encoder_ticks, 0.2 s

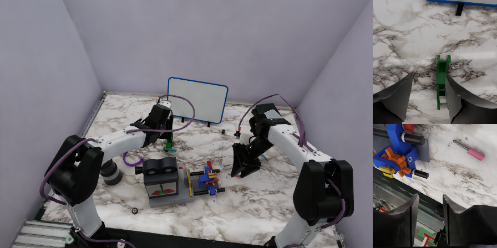R joints 9 104 80 -68 -26 -5, 270 -186 113, -12 42 -90, 21 -87 -44, 40. L joints -26 103 69 -7 -17 -16, 443 140 107, 77 -4 -64, -5 -100 0, 52. Camera -77 5 810, 63 4 -78, 9 -100 3
2153,3230,2958,1270,1751,1996,40,1754,3225,2831,1966,1859,1869,52

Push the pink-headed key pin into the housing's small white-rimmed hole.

2119,3242,2933,1324,1672,1788,40,1754,3225,2831,1966,1859,1869,53
